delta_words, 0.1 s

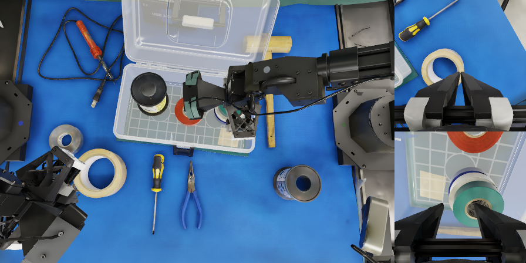R 117 606 161, 1 100 0, -4 0 100, 44. L -196 495 -34, 25 95 -16, -57 1 -82, 0. Camera 669, 5 98 19, 100 -5 0

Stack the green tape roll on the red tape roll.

R close 4 L right 0
